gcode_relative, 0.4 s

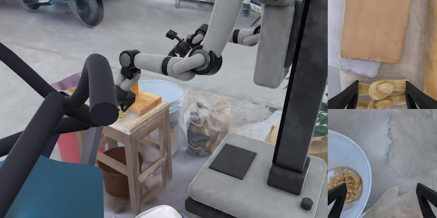R 585 -274 51, 73 -12 -67, 4 -98 22, 89. L 525 275 14, 28 -3 -96, -14 -99 -1, 57. Base. Camera -201 1161 691, 44 -75 -50, -86 -50 0

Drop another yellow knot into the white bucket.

T2 G91 G1 X-3.2 Y-6.6 Z32.9 A-0.3 B-0.2 C-0.7 S56.1
